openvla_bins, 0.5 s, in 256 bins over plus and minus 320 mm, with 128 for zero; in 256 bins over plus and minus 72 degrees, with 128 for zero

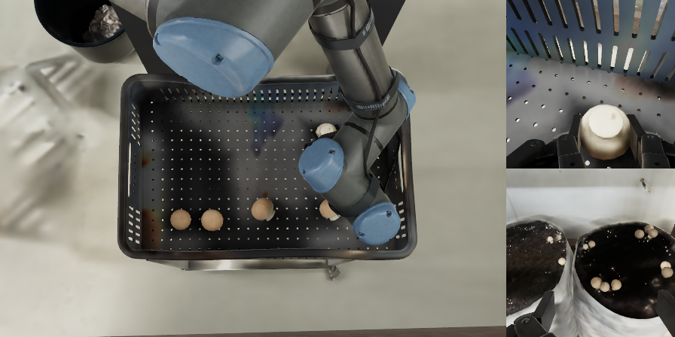R 305 -891 693, -3 -73 68, 100 -4 1, 88. L 148 -69 1268, -17 -53 83, 96 -27 3, 42. Camera 1892, -1 -19 -98

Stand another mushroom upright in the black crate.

128 128 128 128 128 128 255 128 126 119 113 132 128 7
